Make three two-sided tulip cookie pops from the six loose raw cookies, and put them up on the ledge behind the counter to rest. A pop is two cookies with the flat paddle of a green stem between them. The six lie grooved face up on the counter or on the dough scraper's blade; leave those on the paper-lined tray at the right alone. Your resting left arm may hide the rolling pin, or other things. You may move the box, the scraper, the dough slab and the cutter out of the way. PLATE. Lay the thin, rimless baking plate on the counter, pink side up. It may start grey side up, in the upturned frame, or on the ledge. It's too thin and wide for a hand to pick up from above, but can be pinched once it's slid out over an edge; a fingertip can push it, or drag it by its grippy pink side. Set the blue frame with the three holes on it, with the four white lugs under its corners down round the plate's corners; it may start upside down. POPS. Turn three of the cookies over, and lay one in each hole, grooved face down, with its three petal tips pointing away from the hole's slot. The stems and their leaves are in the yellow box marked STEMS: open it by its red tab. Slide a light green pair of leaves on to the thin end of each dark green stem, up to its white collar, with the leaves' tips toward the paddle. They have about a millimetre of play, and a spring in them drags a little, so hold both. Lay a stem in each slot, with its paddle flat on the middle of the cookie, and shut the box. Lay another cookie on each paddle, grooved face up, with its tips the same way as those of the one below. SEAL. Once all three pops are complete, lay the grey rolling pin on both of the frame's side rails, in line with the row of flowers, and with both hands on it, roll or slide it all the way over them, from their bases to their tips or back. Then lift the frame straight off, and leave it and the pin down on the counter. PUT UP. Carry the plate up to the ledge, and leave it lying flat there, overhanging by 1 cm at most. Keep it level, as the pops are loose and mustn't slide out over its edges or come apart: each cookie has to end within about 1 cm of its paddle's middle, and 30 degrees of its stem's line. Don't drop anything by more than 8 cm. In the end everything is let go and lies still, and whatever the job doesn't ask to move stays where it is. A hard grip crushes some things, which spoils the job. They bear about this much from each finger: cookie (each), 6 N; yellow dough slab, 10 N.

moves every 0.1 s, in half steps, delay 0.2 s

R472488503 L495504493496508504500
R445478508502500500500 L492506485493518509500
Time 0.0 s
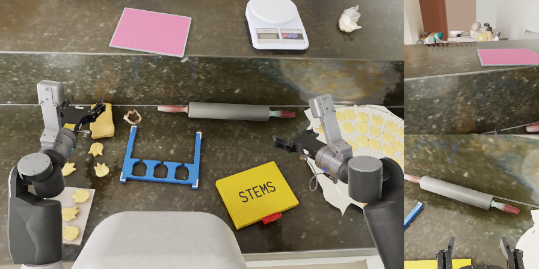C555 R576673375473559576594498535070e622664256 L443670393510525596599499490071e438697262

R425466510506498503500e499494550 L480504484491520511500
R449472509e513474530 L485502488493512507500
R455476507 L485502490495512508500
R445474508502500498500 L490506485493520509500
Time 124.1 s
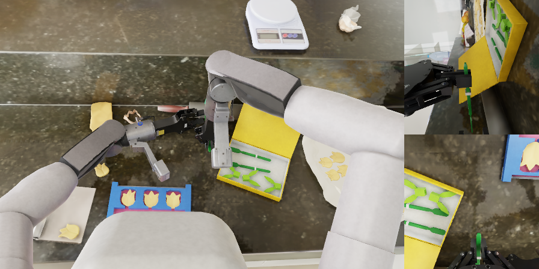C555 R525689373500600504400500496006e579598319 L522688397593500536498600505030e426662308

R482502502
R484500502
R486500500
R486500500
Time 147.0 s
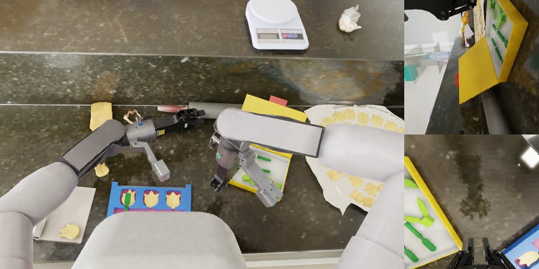C555 R535699347500600501428501430013e599605312 L522688397593500536498600505029e426662308

R543498533500488498500
R546498537500486498500e495476491
R552500544500480498500e503490494
R559502549500480498500
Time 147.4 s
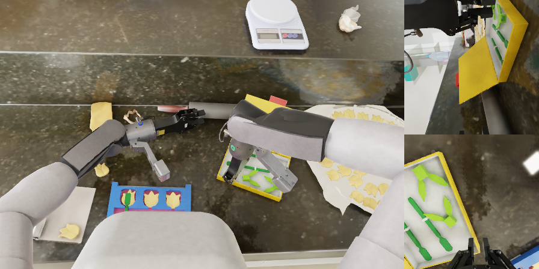C555 R543700353500600500437500422013e599601310 L522688397593500536498600505029e426662308

R535502530500490500500
R537502530500490500500
R546502541500480500500
R557502548502480498500
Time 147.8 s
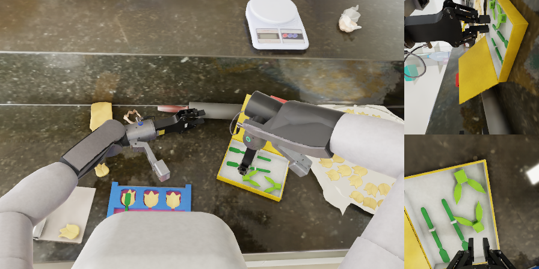C555 R552700361500600500447500415013e599599309 L522688397593500536498600505029e426662308

R539500532502488498500
R531500526500492500500e512518501
R527500525500488500500e516526502
R524504523500492502500
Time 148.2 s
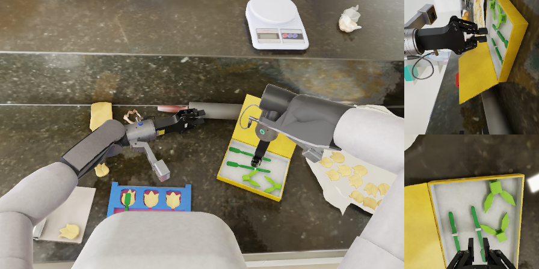C555 R561700368501600500458501409013e598598309 L522688397593500536498600505029e426662308

R518504518500492502500
R516502516500494500500
R515502512500496500500e512524501
R511502511500494500500e516528502
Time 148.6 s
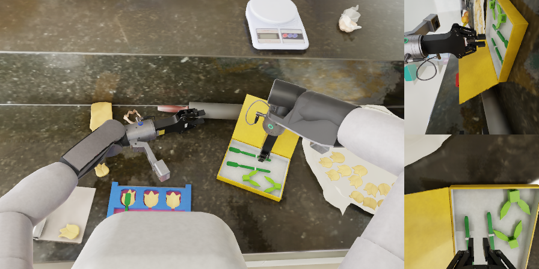C555 R565700372500600500464500407013e600601310 L522688397593500536498600505029e426662308

R507504509
R507504509500496500500
R511502509
R507502507500496500500
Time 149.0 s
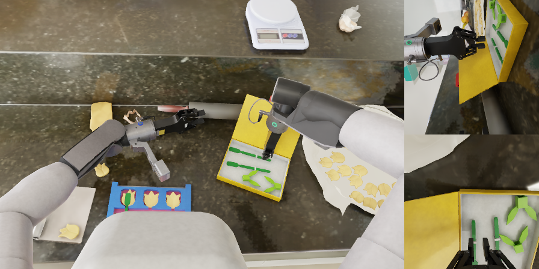C555 R568701374500600500467500406013e601604310 L522688397593500536498600505029e426662308

R504502502
hold
hold
hold
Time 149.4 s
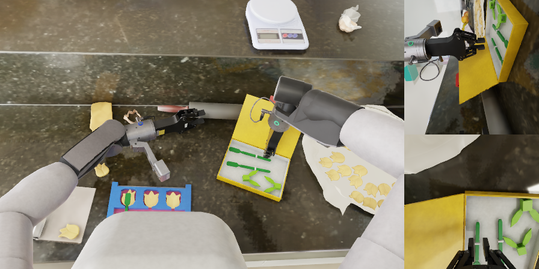C555 R569701375500600500468501405013e601604310 L522688397593500536498600505029e426662308

R500516500 L500500500498500498500
R500530498 L500500500496500498500
R500530498 L500502500494500497500
R498522498
R498520502 L500502500494500497500
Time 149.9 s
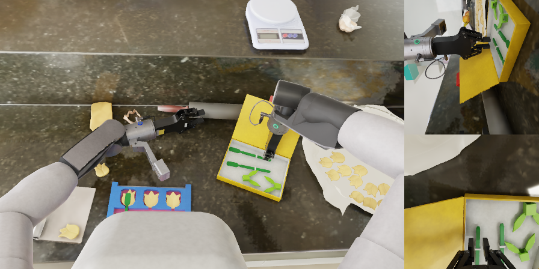C555 R569704375501600500469501405013e601605311 L522687397593500536499600504029e426662308

R498520502 L500500500492500497500
R498512500500500502486
R496504500500500502486
R498500502500500500494
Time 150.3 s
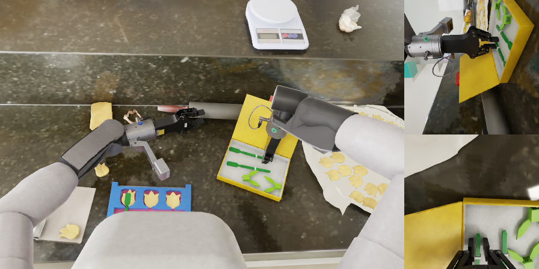C555 R569708375501600500469500405010e601607311 L522688397593500536500600500029e427662308

R498498502500500500494
R498498502500500500494
R500474502
R500448500
R494442503502508500494
R486450502502516500494
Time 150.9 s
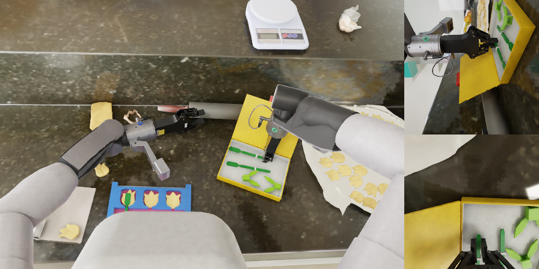C555 R569706374500600499469499405006e601607311 L522688397593500536500600500029e427662308

R468468499502524500494
R456478499502532500494
R450488497500534502494
R448492496500536502494
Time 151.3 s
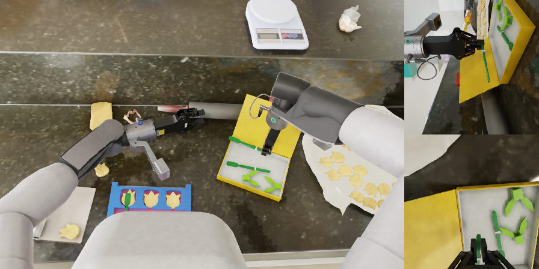C555 R565698375500600500455501411006e600603310 L522688397593500536500600500029e427662308

R448492498502536500494
R448490496502536502494
R460486502502540496494e439438510
R459482504503542494494e443452508
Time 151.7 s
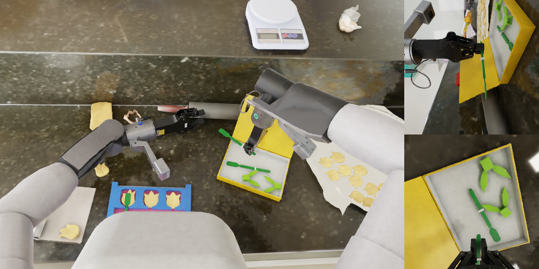C555 R554696373497600500434498425006e597604313 L522688397593500536500600500029e427662308

R455482503502544496494e443458508
R452484501502544496494
R454484501502544496494e435456503
R457482503503542494494
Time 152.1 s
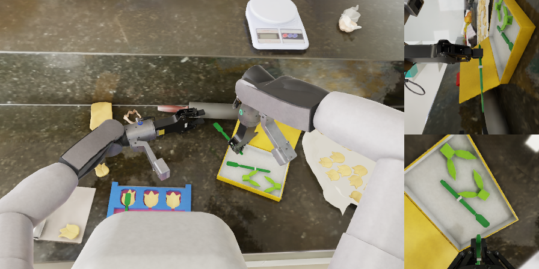C555 R545694373497600501416498445006e587595314 L522688397593500536500600500029e427662308

R457484503502540496494
R461486506504538496494e458482499
R459488504504534498494e472492503
R454490501502530500494
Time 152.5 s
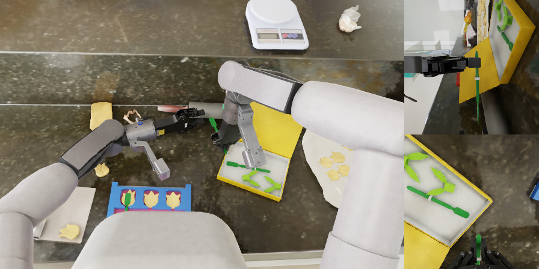C555 R535692372499600502404499473006e575588314 L522688397593500536500600500029e427662308

R472492501502516498494
R479494504502508496494e501514508
R475496503500508498494e511524513
R462500500500506504494
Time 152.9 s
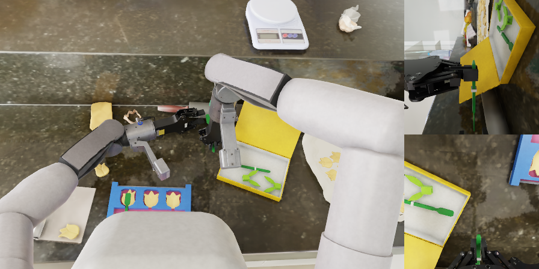C555 R528690373500600504400501491006e569587315 L522688397593500536500600500029e427662308

R480500502
R486500500e513522511
R486500502e519530514
R478502500
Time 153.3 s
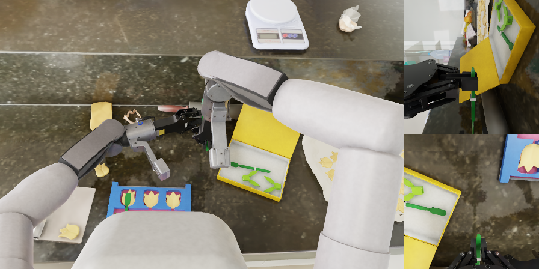C555 R524690373501600504400501494006e570590316 L522688397593500536500600500029e427662308

R482502502
R484500502e505522511
R484500502e507524511
R486500500
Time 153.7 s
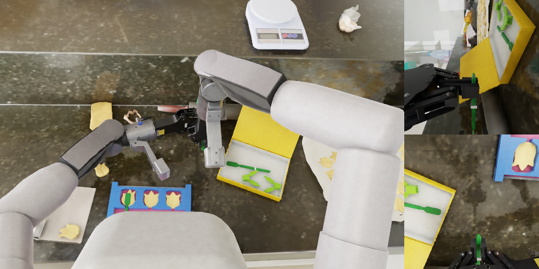C555 R521690373501600504400501494006e572594318 L522688397593500536500600500029e427662308

R494500501
hold
hold
hold
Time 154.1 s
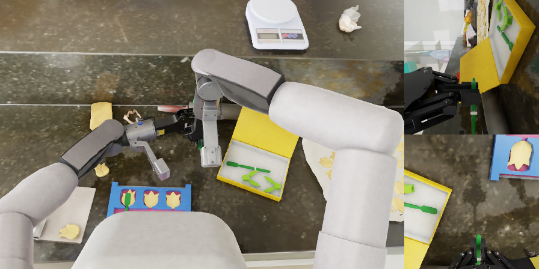C555 R519690373500600504400500494006e572596319 L522688397593500536500600500029e427662308

hold
L500500500500500500471
L500500500500500500471
L500500500500500500483
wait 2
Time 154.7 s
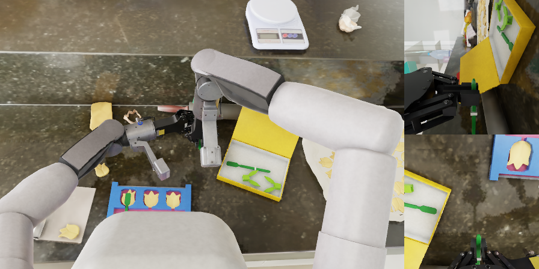C555 R519690373500600504400500494006e572596319 L522688397593500536500600500002e427662308

hold
R500500500500502500517
R502500500500502500517
R502500500500500500514
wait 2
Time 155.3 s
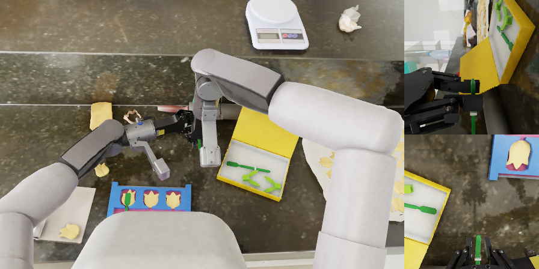C555 R519690373500600504400500495021e572596319 L522688397593500536500600500002e427662308

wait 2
R501482494
R501464490
R511474491500516500500
R521494490500532502500
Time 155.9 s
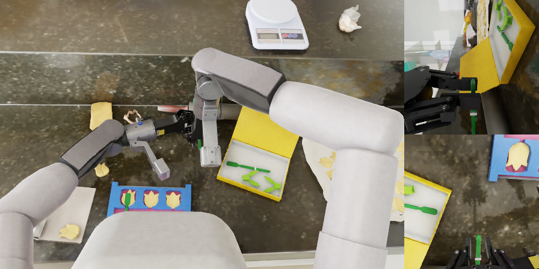C555 R519688372500600503400500495022e573595319 L522688397593500536500600500002e427662308

R531508489500538500500
R531508489500538500500
R530506487498538500500
R532506487498538500500
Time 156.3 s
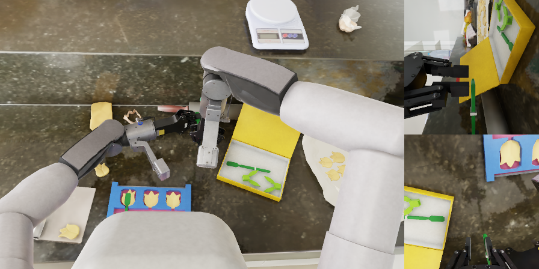C555 R523687370500600503401499517022e576593317 L522688397593500536500600500002e427662308

R531506489500538500500e533508493
R529508489500538500500e535510494
R524508486498538502500
R526508485498538500500
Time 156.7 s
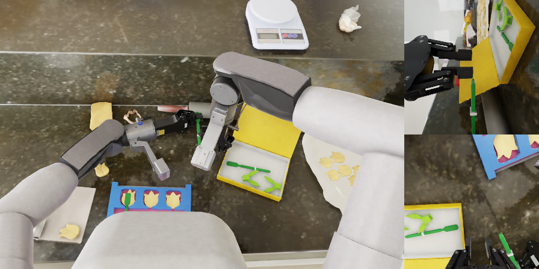C555 R529688368501600503410499543022e582592315 L522688397593500536500600500002e427662308

R530508487500538500500
R530508487500538500500
R529508489498538500500e535514492
R529506489498538502500e537518492
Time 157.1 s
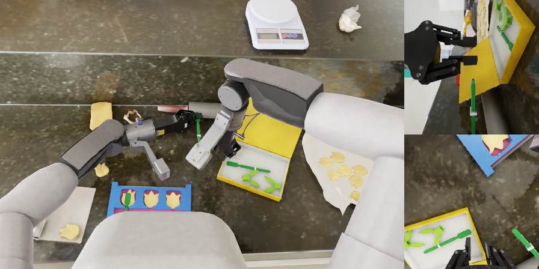C555 R534690366500600502425499566022e587593313 L522688397593500536500600500002e427662308

R524508486498538504500
R526508487500538502500
R528508487500538500500
R530508487498538500500
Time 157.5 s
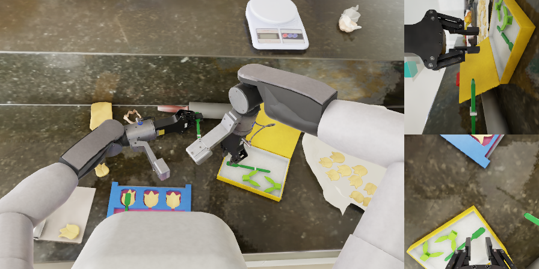C555 R539691364500600501447499585022e593595311 L522688397593500536500600500002e427662308

R528508487498538500500e533520489
R527508489500538500500e536524488
R524510484500538504500
R526508487498538502500
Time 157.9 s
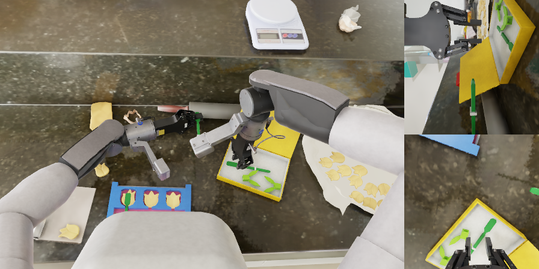C555 R545693362501600501472499596022e598597309 L522688397593500536500600500002e427662308

R521514490498524502500
R513518493500510500500
R511520491500506500500
R509518493498506500500e514522500
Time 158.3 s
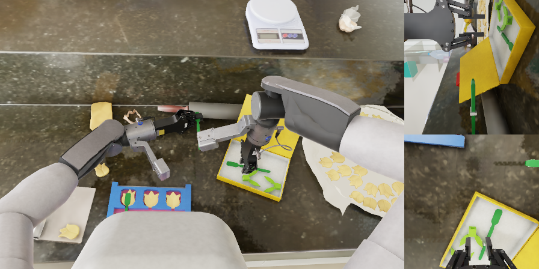C555 R550695360500600501493499600022e603600307 L522688397593500536500600500002e427662308

R509516495e512522499
R505514494498504502500
R506512497500506500500
R506512497
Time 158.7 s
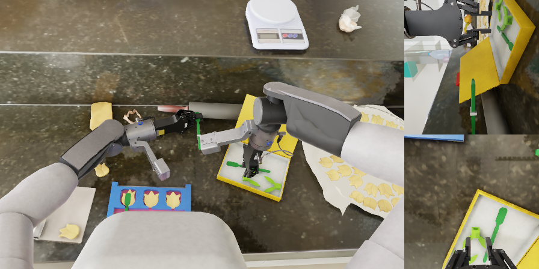C555 R552698359500600500496500600022e605603306 L522688397593500536500600500002e427662308

R502508496
R500504498
hold
hold
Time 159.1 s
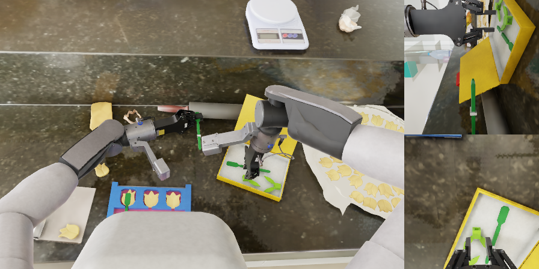C555 R552700359500600500498500600022e606604306 L522688397593500536500600500002e427662308

hold
R498516500500504500500
R498532500500508500500
R498532498
R498524498
R498518500
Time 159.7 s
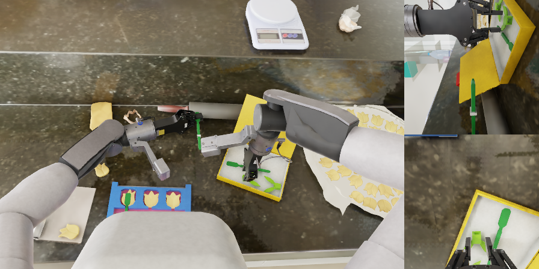C555 R552703359500600500501500600022e606606307 L522688397593500536500600500002e427662308

R500518500e506522503
R500510500500500500478e506518503
R498504498498500502478
R498500500500500500486
